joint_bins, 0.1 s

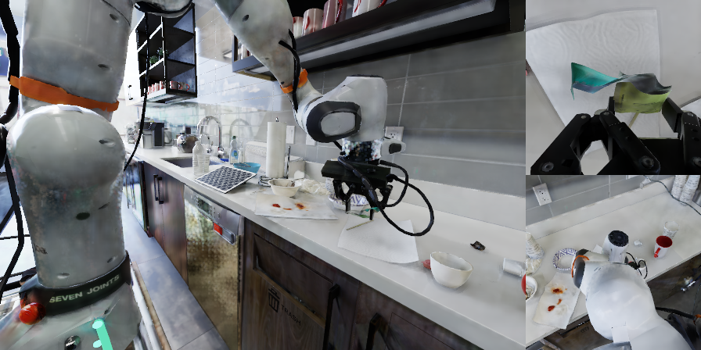R joints 5 11 -23 -128 26 151 -49, 577 -175 73, 28 5 -96, -17 99 0, 58. Camera 17 -424 289, 63 75 -21, 77 -64 3

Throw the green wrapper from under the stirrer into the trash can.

128 128 128 128 128 128 128 141
